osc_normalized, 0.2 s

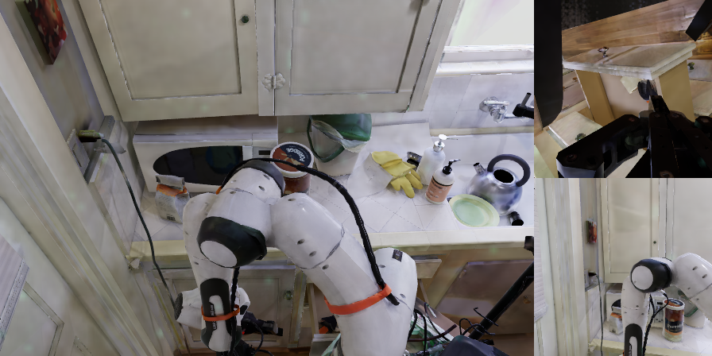R 233 29 -123, -52 -59 -62, 62 25 -75, 0. Camera -80 400 1077, 48 -49 -73, -71 -70 0

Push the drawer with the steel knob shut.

[-0.075, 0.011, -0.099, -0.119, 0.041, 0.044, 1.00]
